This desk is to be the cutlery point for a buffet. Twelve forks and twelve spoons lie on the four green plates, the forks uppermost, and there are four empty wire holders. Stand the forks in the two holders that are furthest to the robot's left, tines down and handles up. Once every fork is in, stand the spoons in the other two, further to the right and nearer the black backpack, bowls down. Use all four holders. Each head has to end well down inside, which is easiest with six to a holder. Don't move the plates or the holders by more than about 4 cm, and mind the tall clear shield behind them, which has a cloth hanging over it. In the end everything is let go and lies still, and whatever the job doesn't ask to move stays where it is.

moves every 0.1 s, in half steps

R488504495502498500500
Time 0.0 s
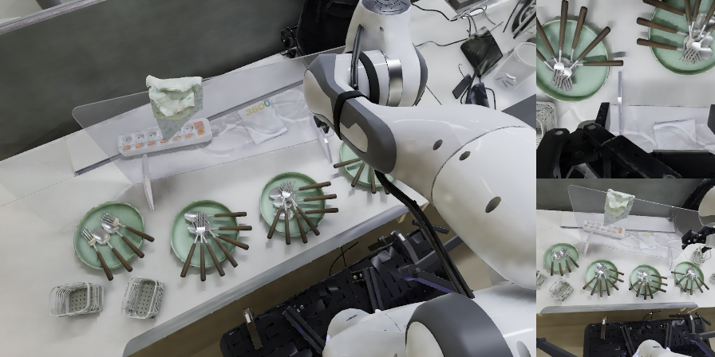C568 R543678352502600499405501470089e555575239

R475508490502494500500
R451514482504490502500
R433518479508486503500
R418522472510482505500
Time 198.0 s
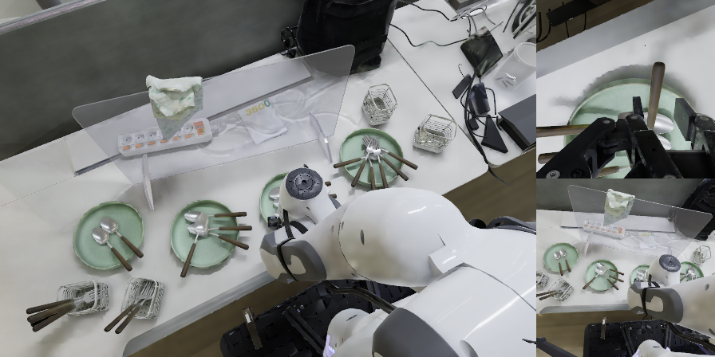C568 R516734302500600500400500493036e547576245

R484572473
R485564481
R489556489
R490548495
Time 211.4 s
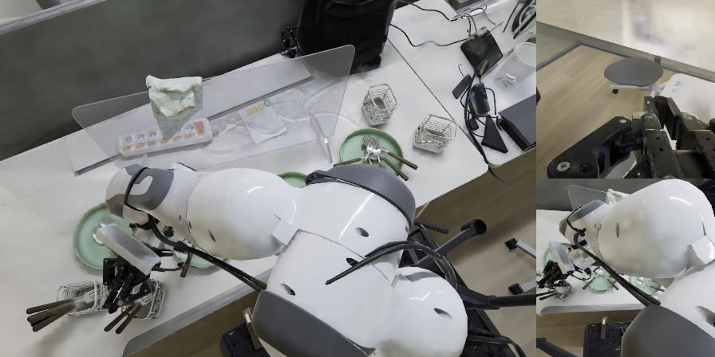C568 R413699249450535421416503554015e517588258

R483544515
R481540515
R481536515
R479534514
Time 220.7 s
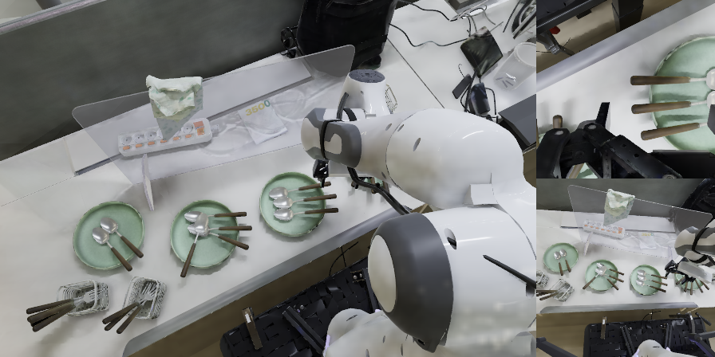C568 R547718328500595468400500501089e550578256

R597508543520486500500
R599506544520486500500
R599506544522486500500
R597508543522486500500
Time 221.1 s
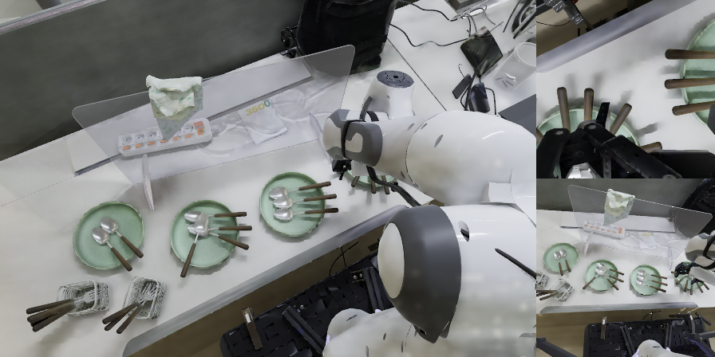C568 R561719335500598481400499498089e553578256

R599508544522488500500
R599510544522488500500
R597510543520488500500
R595512543520490500500
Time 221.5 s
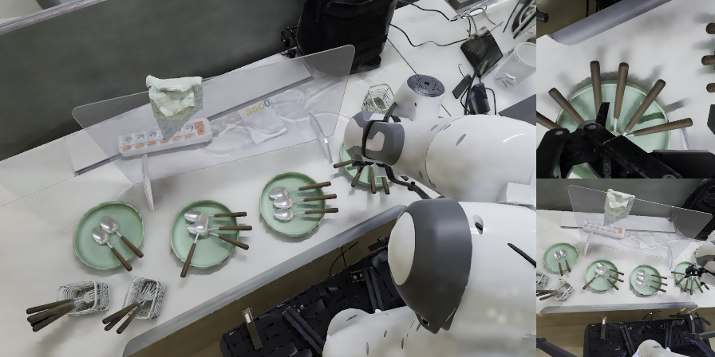C568 R574719342500600494400499496089e555578256

R587516541518492499500
R578518536516492499500
R568520531512492499500
R556518526510492497500
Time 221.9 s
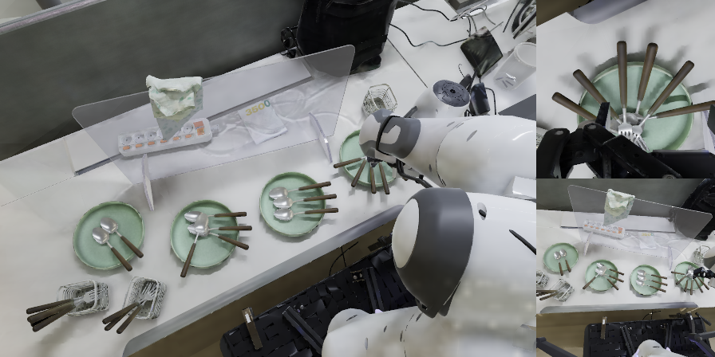C568 R584719346499600504400499496089e557579258

R548516524508492497500
R542514523506492496500
R539514519504492498500
R537514519502492498500
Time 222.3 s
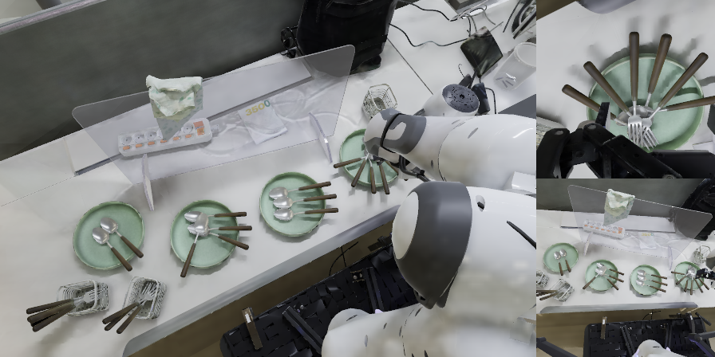C568 R587719348498600508400499496089e557579259

R535514519502492496500
R535512521502492496500
R536512523502492496500
R533512521502492496500
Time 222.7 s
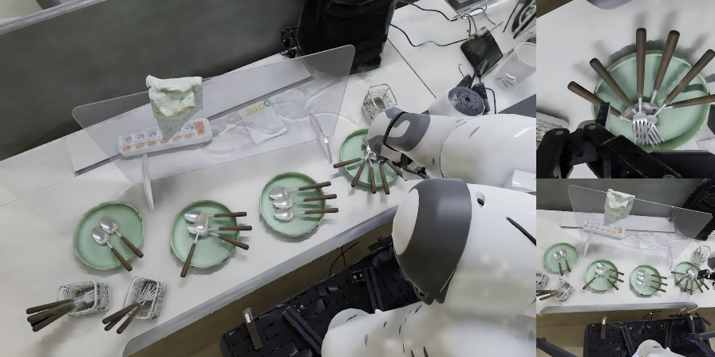C568 R590720349498599510400499495089e557580260

R529512518500492496500
R523512516500492496500
R521512516498492498500
R519512515498492498500
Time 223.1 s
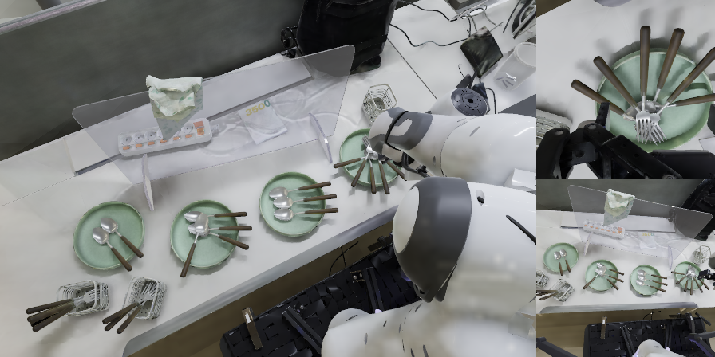C568 R591720349498599511400499495089e557580260

R519512515498494498500
R515512513498494498500
R509510511
R504506506
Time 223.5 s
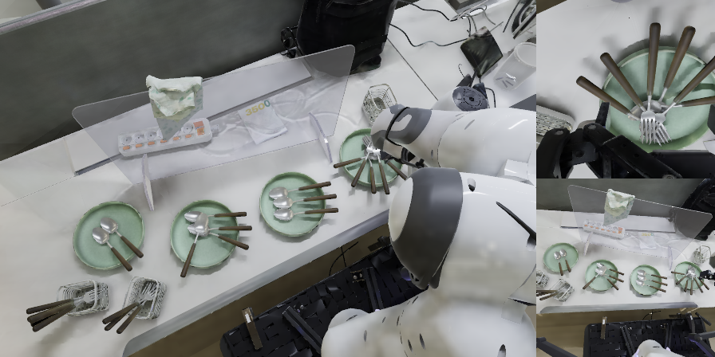C568 R593721351499599511400500492089e557581263

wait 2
R498494498
R498494496
R496494496
R496496496
R494496496
R494496496
R494496496
R496496496
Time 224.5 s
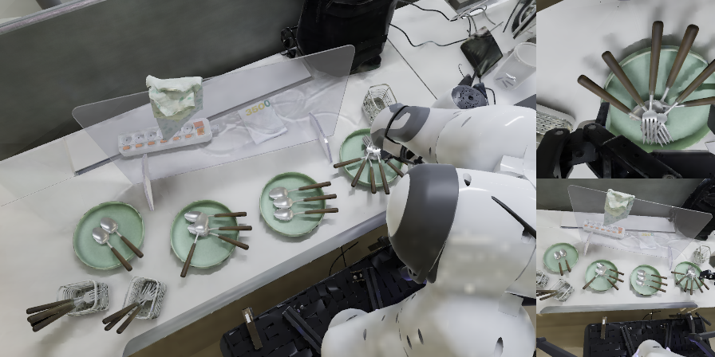C568 R594722351499599510400500492089e557581264

R496496496
R496496496
R498498496
R498500496
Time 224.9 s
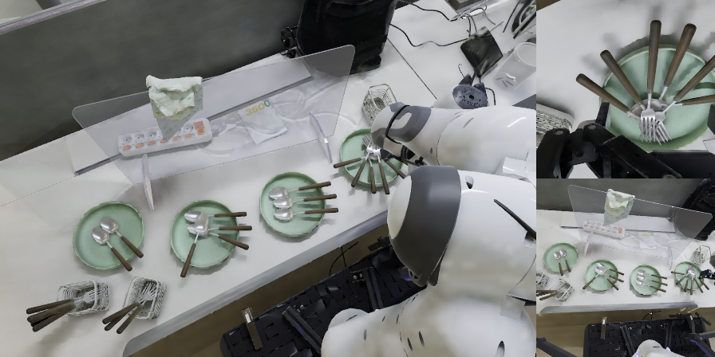C568 R593721351499599511400500492089e557581264

R500502496
R500502496
hold
hold
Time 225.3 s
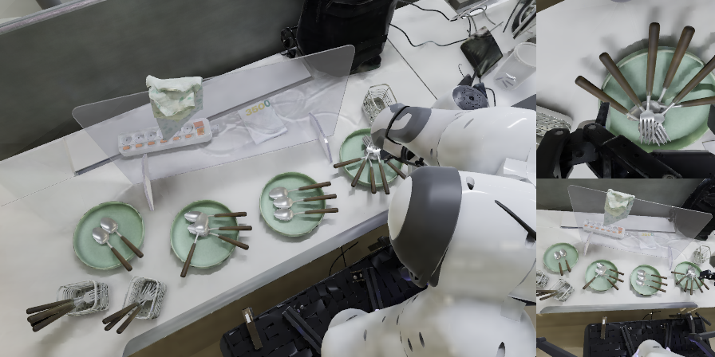C568 R593721351499599510400499492089e557581263

hold
hold
R501516490500500498460
R500534480500500498460
R498556468500500498460
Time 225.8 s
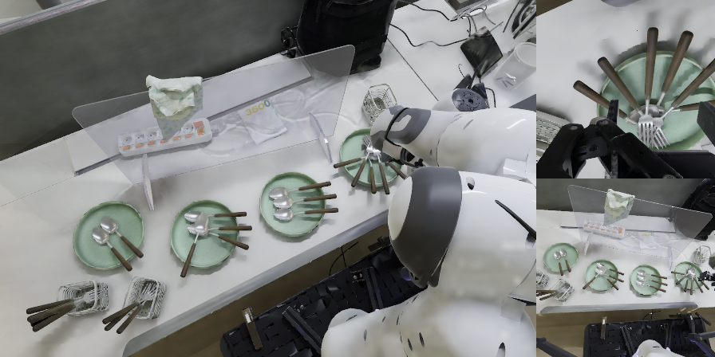C568 R592723349498599510400499492069e557581264

R497574462500500498460
R501588462500498496469
R505596464500498494480
R508576477498498494490
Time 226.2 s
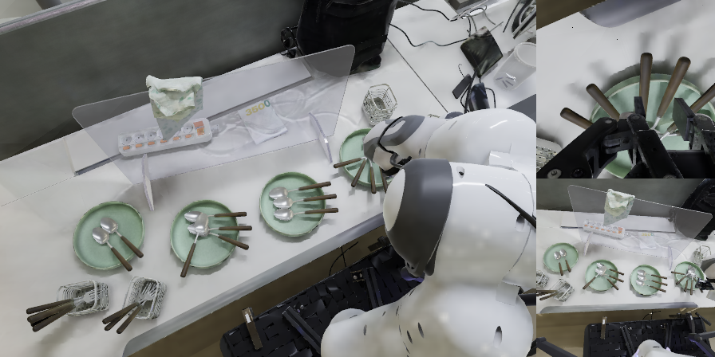C568 R591733342497599511400498492033e557583268

R509574485498498494500
R511568491
R510566495
R510554497
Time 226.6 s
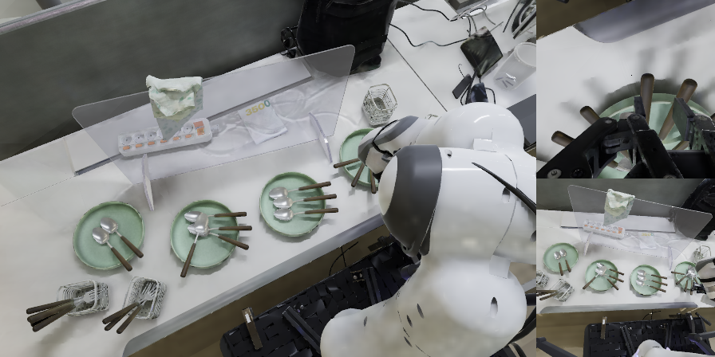C568 R590740339497599511400498491034e557586274

R512550501
R510544507
R509542509
R511542513
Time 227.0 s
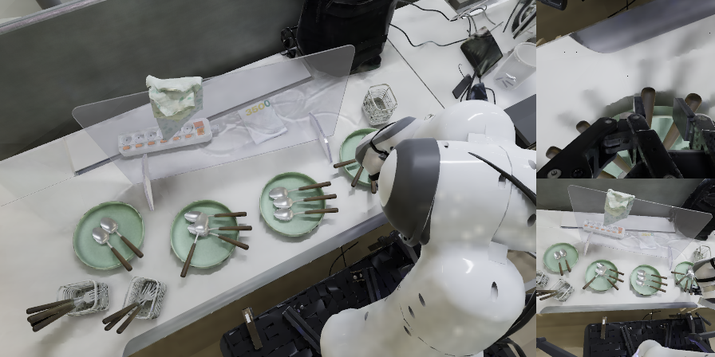C568 R590745337498599510400499491034e558588277

R511538513
R511538515
R511538515
R511538515
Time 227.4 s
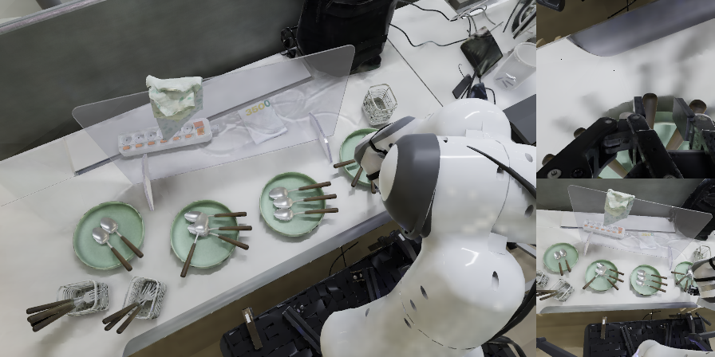C568 R590747337498599510400499491034e559589279

R511534515
R511528515
R511524515
R509520515
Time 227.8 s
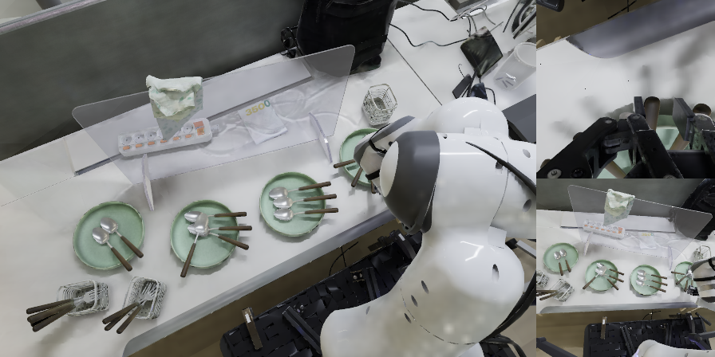C568 R590749337498599510400499491034e560590281

R509518515
R509518515
R507518511
R505516508
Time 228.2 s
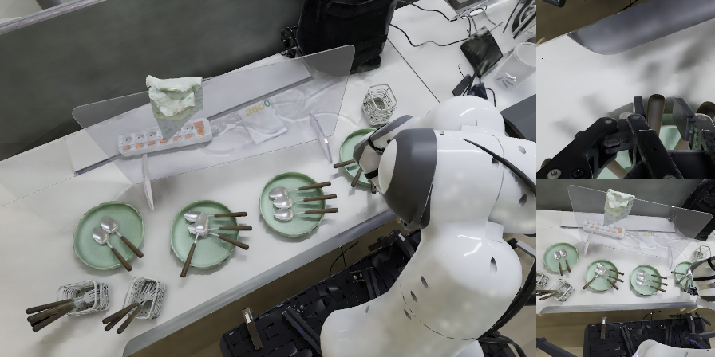C568 R591750339499599510400500491034e560592283

R504510504
R502502502
hold
R500494500
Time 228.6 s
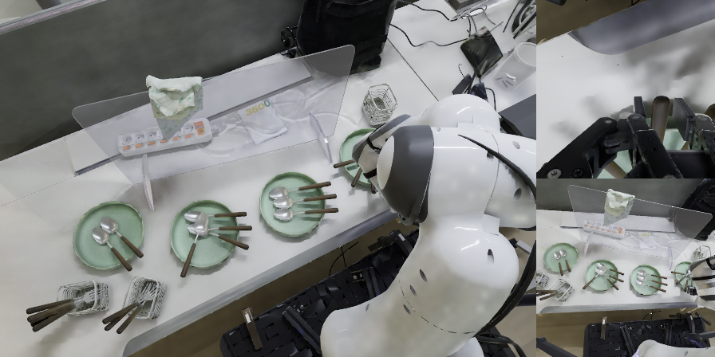C568 R592752340499599510400500491034e560593284

R498494498
R498494498
R498494498
R498494498
R498494498
R498494498
R498494498
R498494498
R498496496
R498498496
R498498494
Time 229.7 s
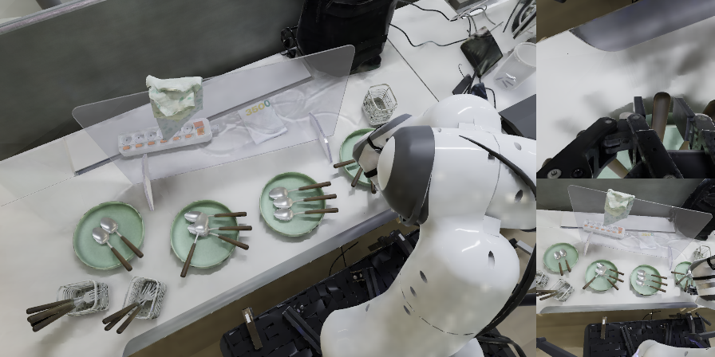C568 R592751340500599511400500491034e560593284

R498500494
R498500496
hold
hold
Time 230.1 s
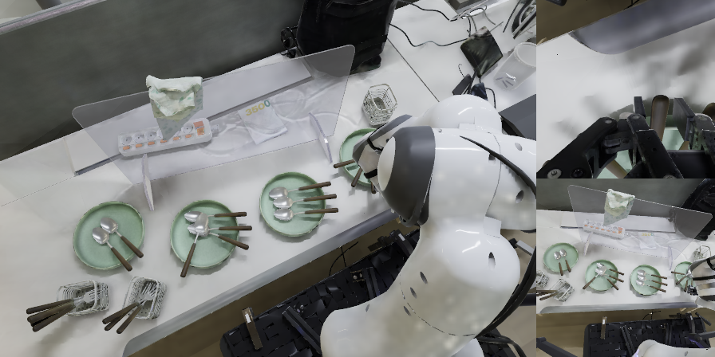C568 R592751339499599510400500491034e560593284

hold
hold
R500500500500500500467
R500500500500500500467
R500500500500500500470
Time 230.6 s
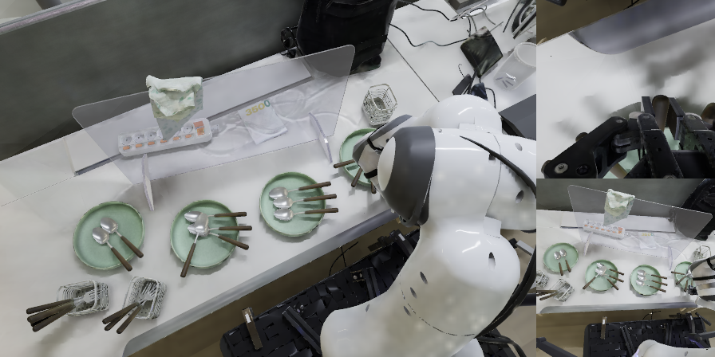C568 R592751339499599510400500491017e560592284

R500500500500500500481
R500500500500500500486
R500500500500500500486
R500500500500500500486
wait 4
R500492500
R498484500
R498468500
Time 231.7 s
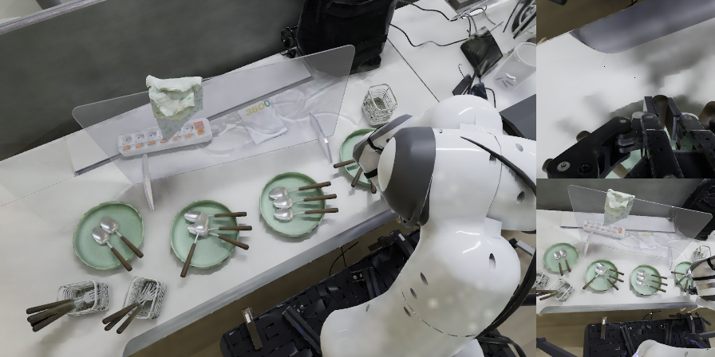C568 R592750339499599511400500491015e560592283

R496456498
R483440493496502500490
R471428486494506502490
R446430476490508501490
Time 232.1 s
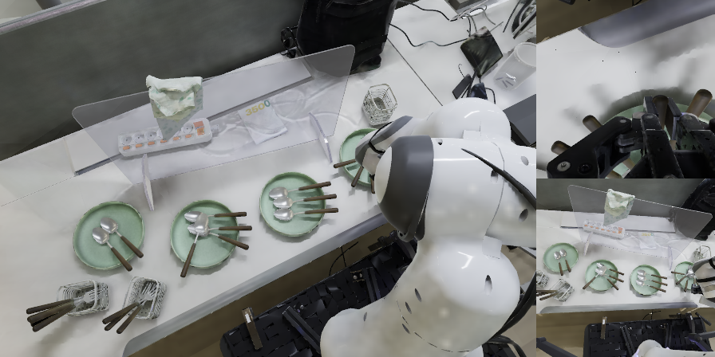C568 R591743339500600509401501490015e557588277

R426434466488512501490
R415440459486512499490
R409450455486514499490
R409458453486514499490
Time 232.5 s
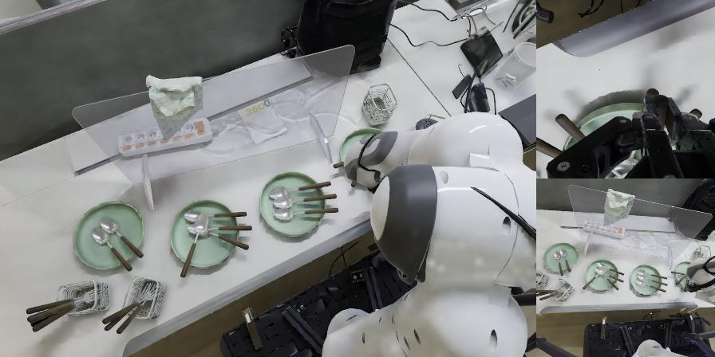C568 R580735334500600502400500493015e553582265

R411464453486516499490
R413466453484516499490
R413468455484516499490
R415468457484516499490
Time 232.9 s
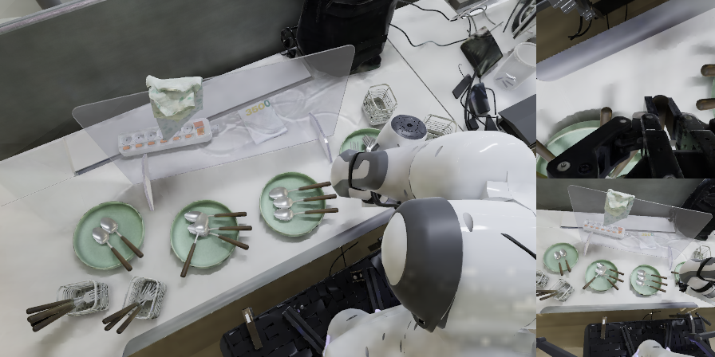C568 R566731327500600493400500498015e554578256

R417468460484516499490
R415470461484514499490
R415470461484514497490
R415470461484514497490
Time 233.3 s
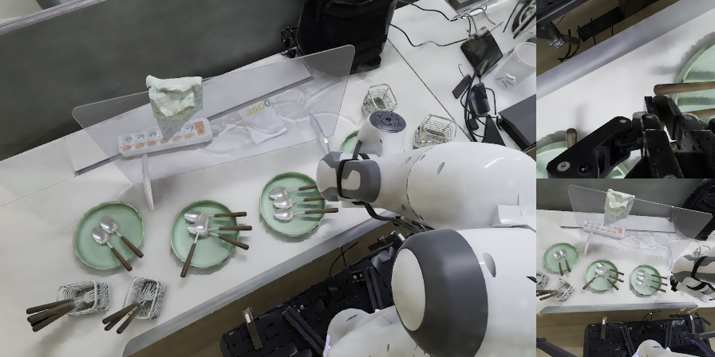C568 R553728320498599484400498503015e555577250

R415470461484514497490
R417470462484514497490
R415470461482516497490
R411468463482516499490
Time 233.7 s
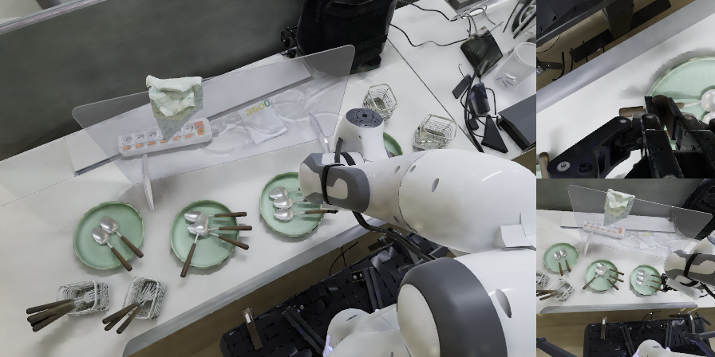C568 R541724313497597476400499507015e555576246

R410468465482516499490
R408466469482516499490
R408466471482516499490
R410466473482516497490
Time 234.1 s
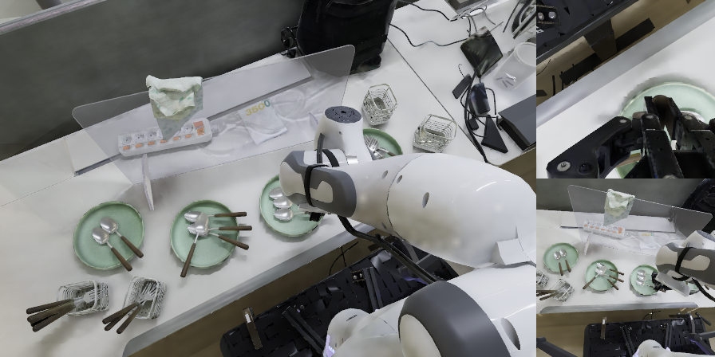C568 R528720307494594468401498511015e554576243

R410466473482516497490
R408466471482518497490
R408466471482518499490
R408466471480516498490
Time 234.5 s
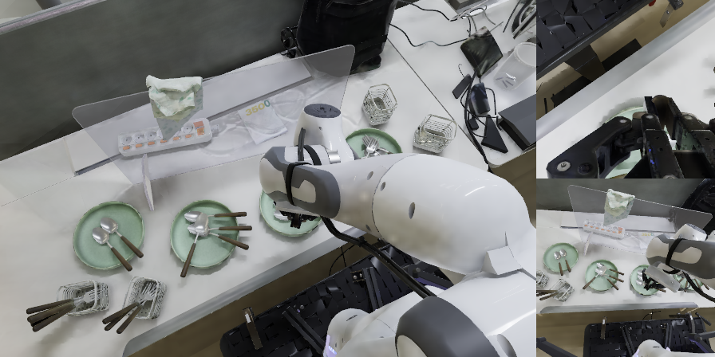C568 R515715301491591460401498517015e553576242

R408466471480516498490
R408466471480516496490
R406468471480516496490
R406470471480514496490
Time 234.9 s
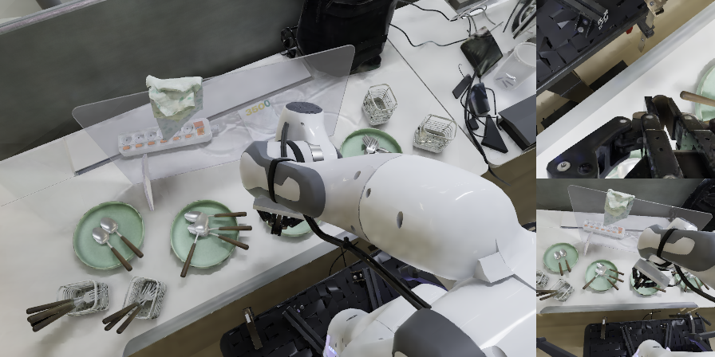C568 R502710294487587453402497522015e552576242

R406472471480514496490
R406474471478514496490
R404476471478516496490
R404478473478514496490
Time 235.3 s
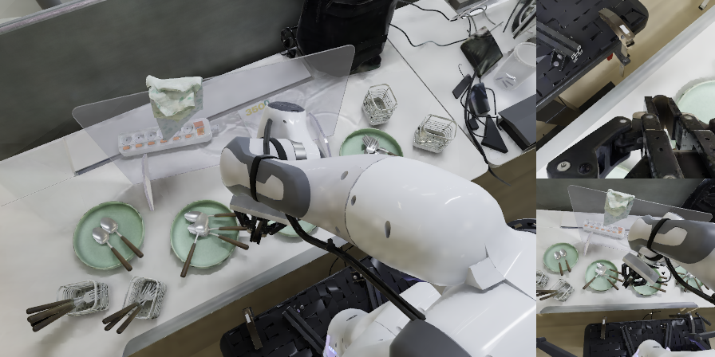C568 R490705288481582446404496527015e550576242

R404480473478514496490
R402480473476514496490
R402482473476514496490
R402482473476514496490
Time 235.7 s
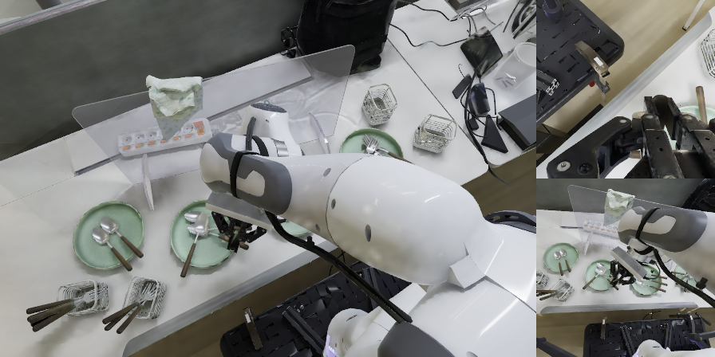C568 R478701283477577441405495531015e548576243

R402482473476514496490
R402482471476512496490
R400482470474512496490
R398484470474512496490
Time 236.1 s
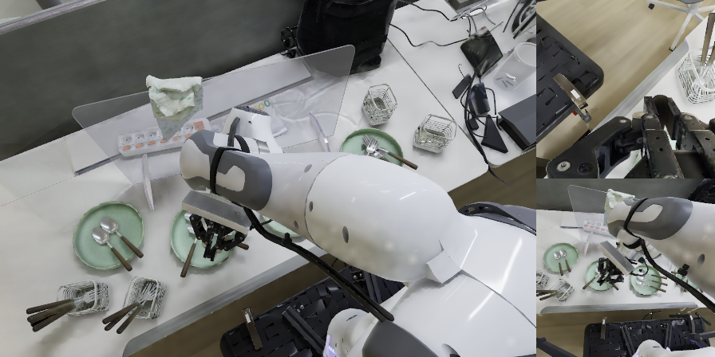C568 R466696277471570435407495536015e544577245

R398484470474512496490
R398486470474512498490
R398486470474512498490
R398486470474512498490
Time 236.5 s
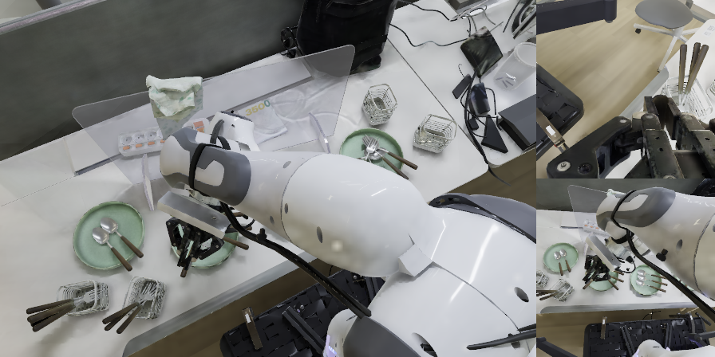C568 R451692270464561429409495541015e539578248

R396488468472512498490
R396488468472512500490
R396490466472512500490
R396492466472510500490
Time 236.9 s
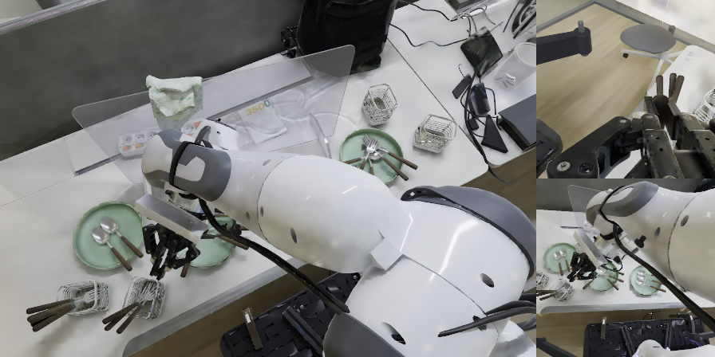C568 R438688265458551425411494546015e534579250

R396494464472510500490
R396496464472510500490
R399500462474510498490
R407504463476508498490
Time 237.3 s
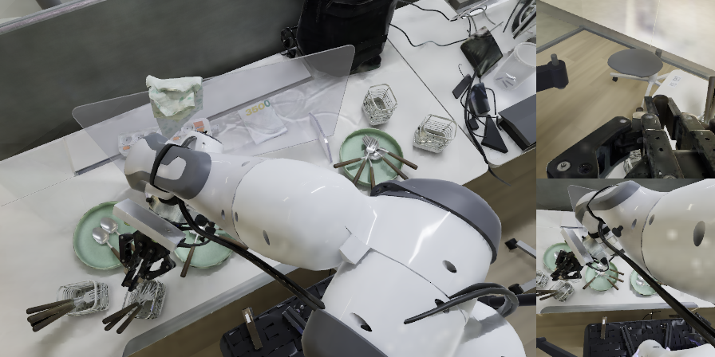C568 R425685258452540422414495551015e529581252

R416506468478506496490
R428510472482506497490
R439512481484504495490
R449514484486504493490
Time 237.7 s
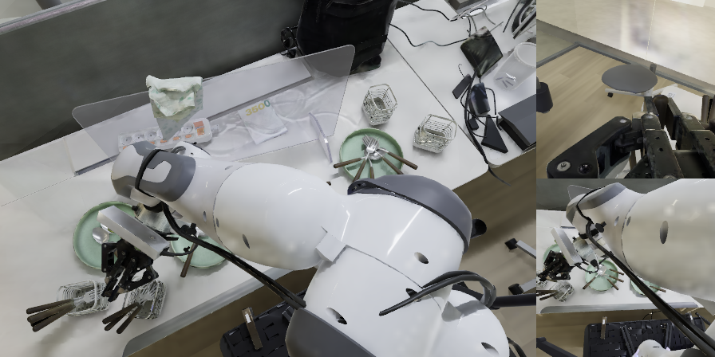C568 R417683254449534421415495552015e526583253

R455518487488504493490
R459518487490502493490
R461520487491502491490
R465520489493502491490
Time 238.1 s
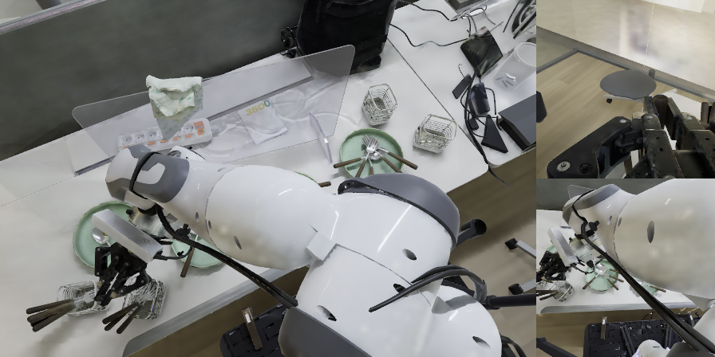C568 R414683252449531420415496553015e524584254

R467522487493502491490
R467524487495502492490
R469524490495502492490
R472524494495504492490
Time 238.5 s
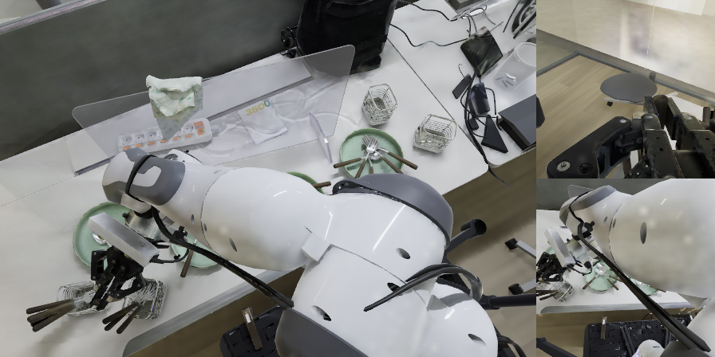C568 R413683250449530420415496553015e523584254

R474524498497504492490
R476524500497504492490
R478524502497502492490
R478524500497502492490
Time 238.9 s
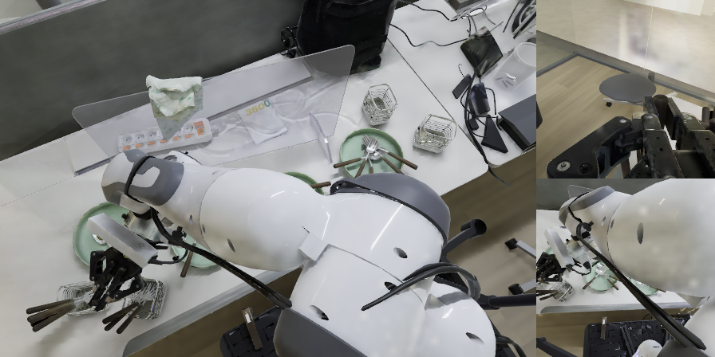C568 R412684249448530420415497553015e522584254

R480522500497502492490
R486516501497502492490
R492506501
R498500502
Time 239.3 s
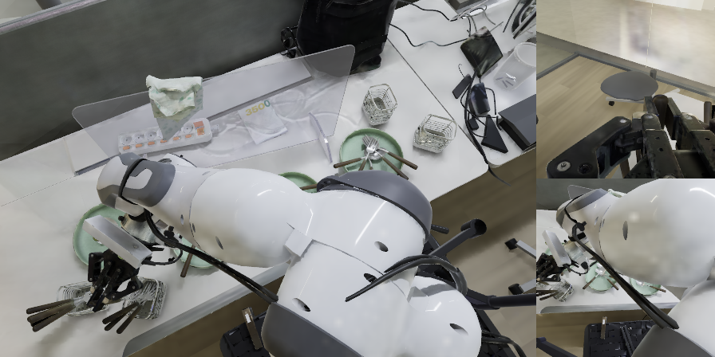C568 R409687249449531420416501554015e519586255

R502494502
R504494502
R506496500
R506496500
R506496500
R506496500
R506496500
R506496500
R506498498
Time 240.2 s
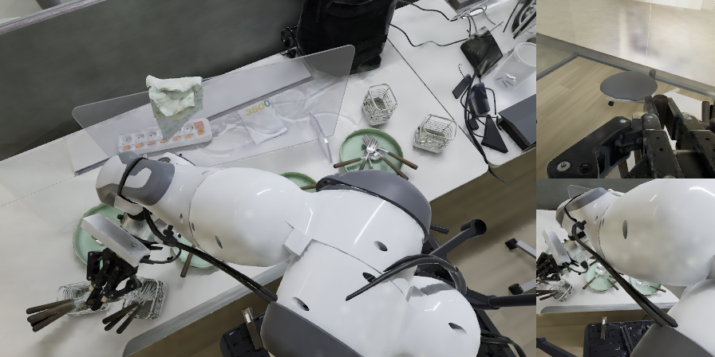C568 R409686250448531420416501554015e519586256

R506498498
R506500496
R506500496
R506502496
